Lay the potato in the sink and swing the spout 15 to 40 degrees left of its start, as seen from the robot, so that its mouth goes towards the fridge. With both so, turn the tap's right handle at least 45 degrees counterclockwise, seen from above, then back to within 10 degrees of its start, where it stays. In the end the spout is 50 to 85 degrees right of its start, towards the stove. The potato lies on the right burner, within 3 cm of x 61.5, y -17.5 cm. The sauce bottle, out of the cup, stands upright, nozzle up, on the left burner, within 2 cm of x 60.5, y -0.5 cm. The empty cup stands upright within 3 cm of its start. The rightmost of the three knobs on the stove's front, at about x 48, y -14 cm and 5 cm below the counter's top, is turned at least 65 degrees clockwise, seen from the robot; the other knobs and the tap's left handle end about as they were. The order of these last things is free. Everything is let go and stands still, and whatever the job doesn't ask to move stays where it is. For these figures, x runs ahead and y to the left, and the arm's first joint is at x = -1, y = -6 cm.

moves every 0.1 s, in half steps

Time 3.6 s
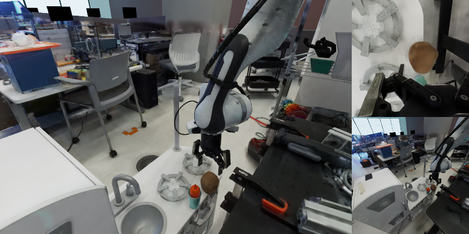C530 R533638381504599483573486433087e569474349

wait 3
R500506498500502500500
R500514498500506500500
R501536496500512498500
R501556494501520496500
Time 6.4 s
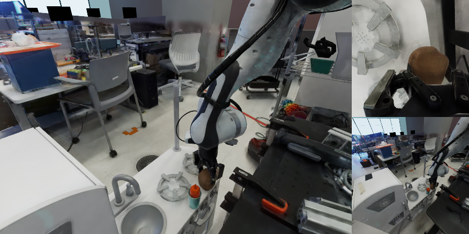C530 R531649383502599485559487421061e567486347

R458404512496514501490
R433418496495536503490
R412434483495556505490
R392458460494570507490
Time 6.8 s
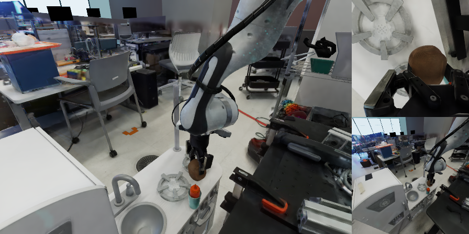C530 R519639385496599487543489410057e564480345

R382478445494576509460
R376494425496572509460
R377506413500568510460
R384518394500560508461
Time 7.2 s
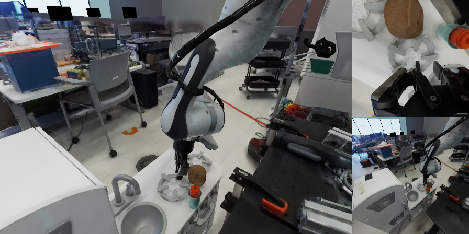C530 R501638374487598488508489401026e558480339

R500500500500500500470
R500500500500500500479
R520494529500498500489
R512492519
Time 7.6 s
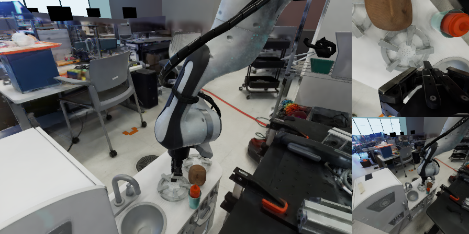C530 R498639372487599490503491400000e555481335

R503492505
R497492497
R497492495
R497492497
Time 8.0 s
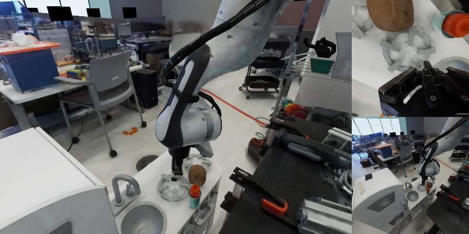C530 R498639372486599490503491400000e556481336

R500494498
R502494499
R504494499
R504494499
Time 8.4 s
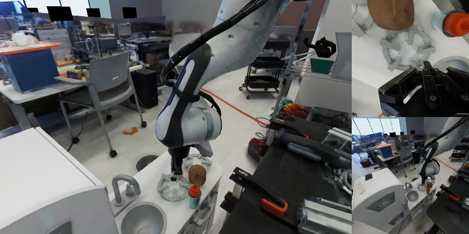C530 R498638372486598490503490401000e556481336

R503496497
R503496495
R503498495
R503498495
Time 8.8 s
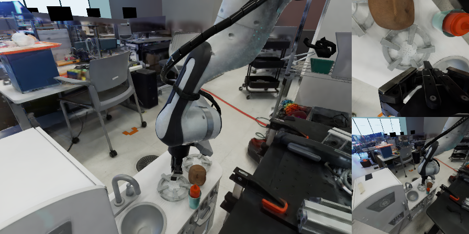C530 R498638372486598489504490401000e556481337

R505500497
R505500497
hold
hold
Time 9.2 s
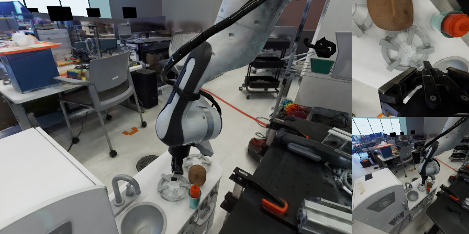C530 R498638372486598489504489401000e556481337

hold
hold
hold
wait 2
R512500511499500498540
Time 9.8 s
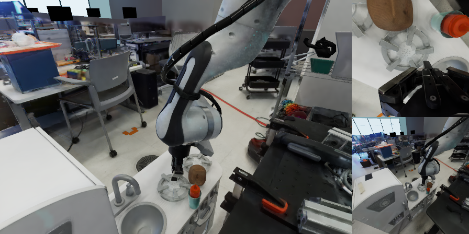C530 R499638372486598489504489401001e556480337

R524498518499500496540
R561494546498500491540
R593488568495500486540
R616486583494500482540
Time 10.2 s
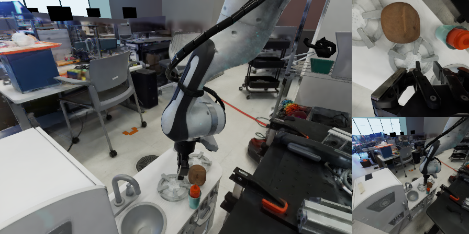C530 R507637378491599488504488401035e558479339

R624482590494500482540
R598484571495498485540
R571488548497498489539
R534494521498498493530
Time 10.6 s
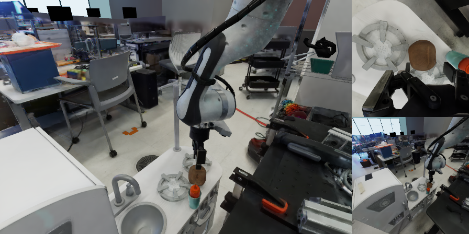C530 R523635390498599486502486401071e563477343

R510498502499498496521
R499500496499498498512
R497500495
hold
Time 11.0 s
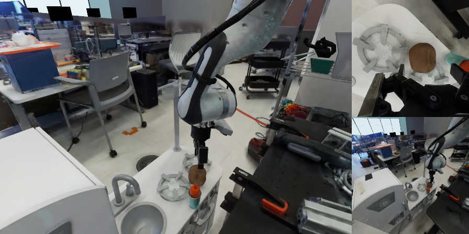C530 R523635390499599485502485401088e563477344

hold
hold
hold
hold
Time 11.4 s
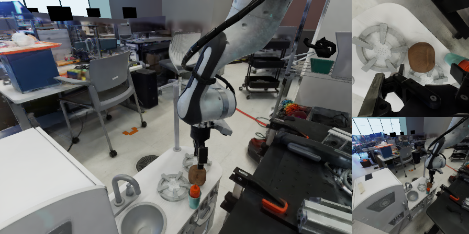C530 R523635389499599485503485401088e563477343

hold
hold
hold
hold
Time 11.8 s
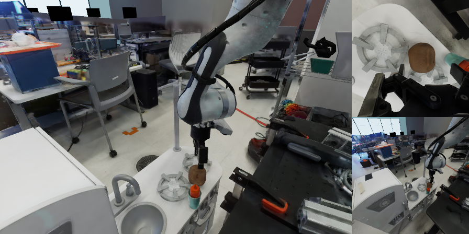C530 R523635389499599485503485401088e563477343

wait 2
R496510499502500500500
R496518499502498500500
R495544497502494500500
R493570494504490501500
R489594493505486503500
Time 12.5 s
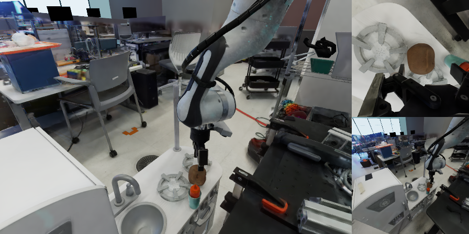C530 R523638388501599485506485401088e562479343

R485610494505484503500
R484598500507486506500
R482582506507488506500
R483556512506492508500
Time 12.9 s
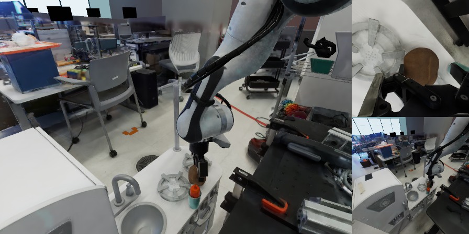C530 R523649385503599485510484402088e561489342

R482536516506494508500
R484524517506496508500
R487520513506496508500
R491520510504496507460
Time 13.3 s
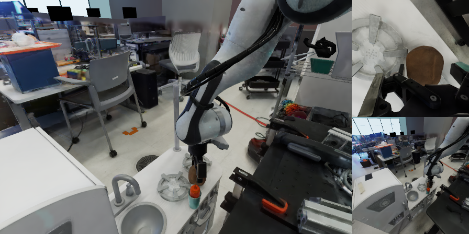C530 R522650386502599486511485402086e562491342

R492520508504496507460
R494520507505498505460
R495516503503500505460
R496510501501500504460
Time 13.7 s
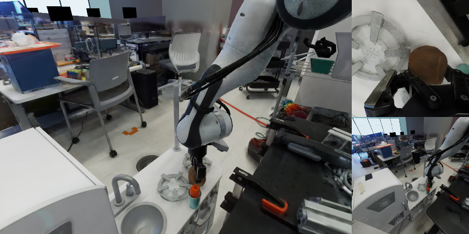C530 R522652387501599488513488402059e562493342

R496504501499500504460
R495496503500502502460
R495490503500502502460
R495468503
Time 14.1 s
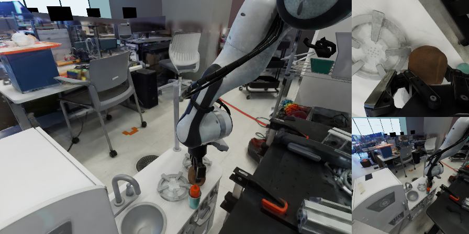C530 R521652387500599488514488402059e562493342

R493446502
R481424495500504502490
R473406483500508502490
R442410451499520506490
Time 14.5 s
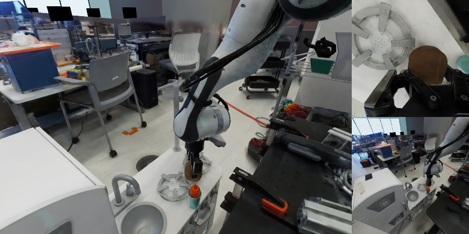C530 R517646389497599489513489401059e561489341

R416422420498532508490
R395442388500540508490
R387460372500542508490
R392480361500542508490
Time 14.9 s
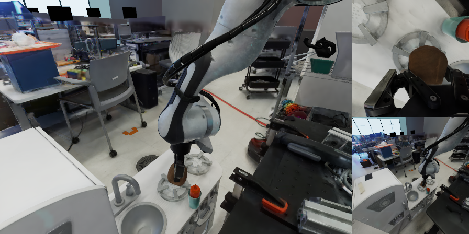C530 R498640376488599490498490401058e556485336

R398492358501542506490
R408504361501540506490
R412518362502538507490
R424538379503534505490
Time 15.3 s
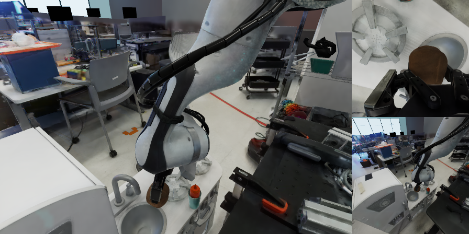C530 R482642355481598493481490402058e548487324

R431554395501530504490
R448578434501522502490
R460594468501516502490
R476586496502512500490
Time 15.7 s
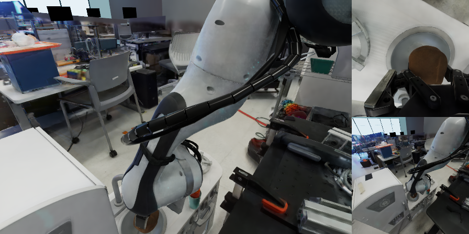C530 R475652342479598495473489404058e545497315

R484574508502510500490
R486544509502506500490
R485520503
R484504498
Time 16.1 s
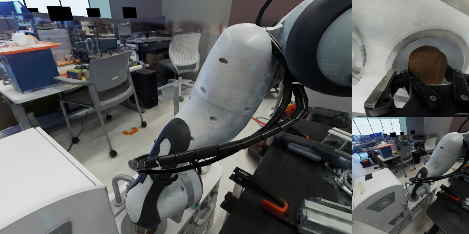C530 R474660343478597497472491405058e547508313

R486496497
R491494494
R498496493497504495490
R500496492497502495490
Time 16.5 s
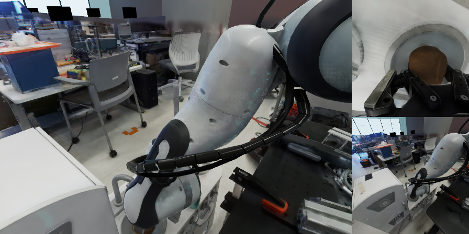C530 R473659343478597497471491405058e547508312

R501498494
R503498497
R502498500
R504496501
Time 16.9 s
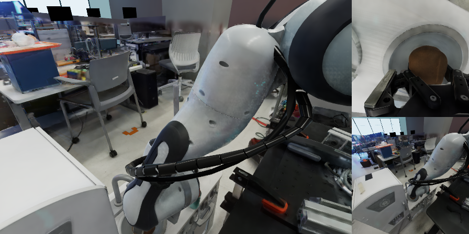C530 R473659343479598497471491405058e547508311

R502496500
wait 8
R504500499
R504500499
hold
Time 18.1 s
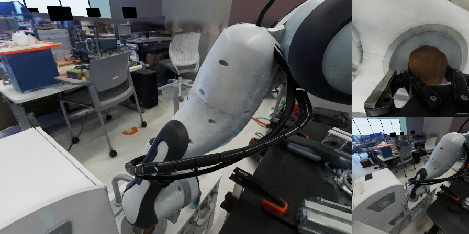C530 R473659343479598497470490405058e547508311

hold
hold
hold
R500502500
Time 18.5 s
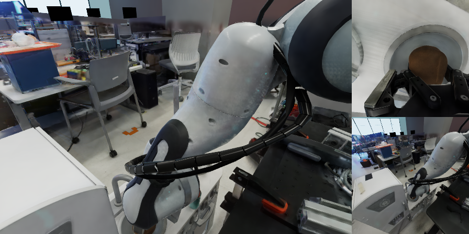C530 R473659343479598497470490405058e547508312

R500506498
R501514496
R503522495
R504532493
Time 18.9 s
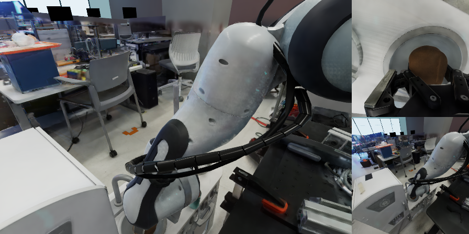C530 R473660342479598496470490405058e547508312

R506542493
R503542495
R496538499
R489530502
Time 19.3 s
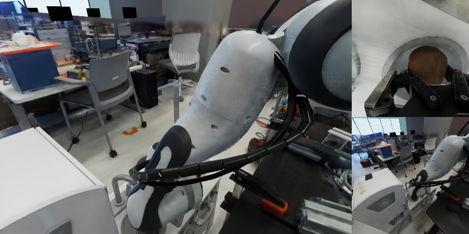C530 R476663341481598495470490405058e548510311

R485522503
R485518505
R485516505
R485514505503500505524
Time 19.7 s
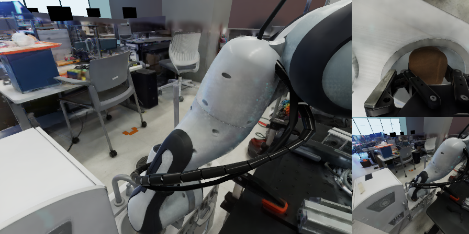C530 R476664341480598495470490405058e548512311

R485508505503500503524
R487504503501500502524
R489500503501500502518
R490484506502500500509
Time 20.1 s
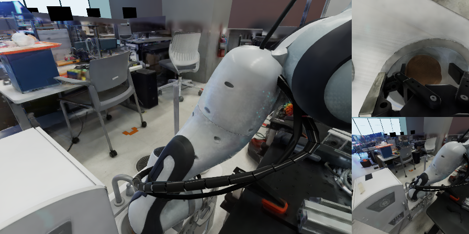C530 R475666341479598496471490405082e549515310

R495470505
R507438506
R517408506
R531374518502500500460
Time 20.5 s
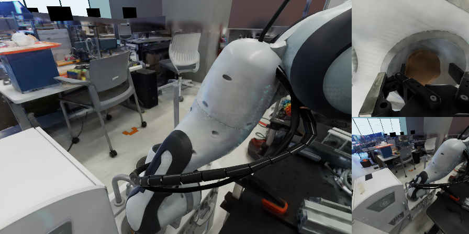C530 R473662343478597497470491405082e548511312

R543348525504498501460
R554342558507494506460
R562344583512490509468
R560358603516488512478
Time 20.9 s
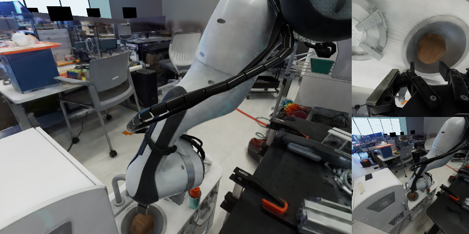C530 R474645354472596502472494404046e548495321

R553372614520486513487
R516394596520484513500
R479410577518484512500
R446432547516486510500
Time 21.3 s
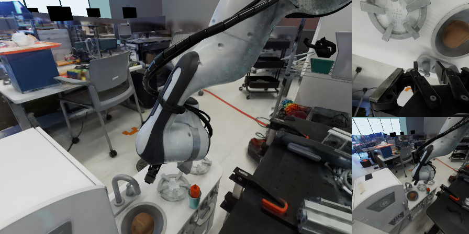C530 R475633372465593509477500403038e553487332

R425446529516488510500
R431462514513490507500
R446476510509490504500
R471490508506494499500
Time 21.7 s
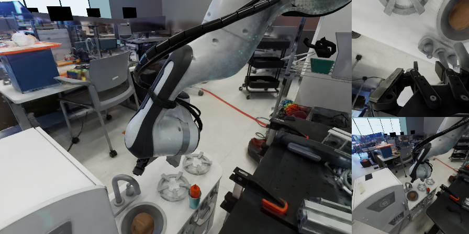C530 R465627375460591512480504402038e552487330

R490496506504496499500
R501498506
R503496503
R504494501
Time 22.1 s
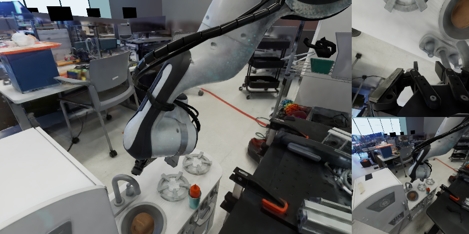C530 R464627375460591512481505402038e551488329

R504494501
R502492499
R502492499
R502492499
R502492499
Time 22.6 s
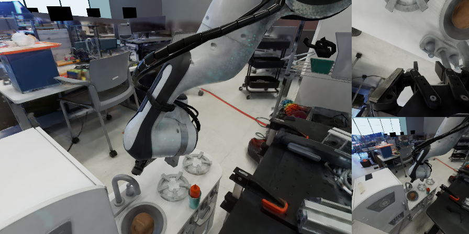C530 R464627376460591513482506402038e551488329

R502492499
R504494499
R505496497
R507498498
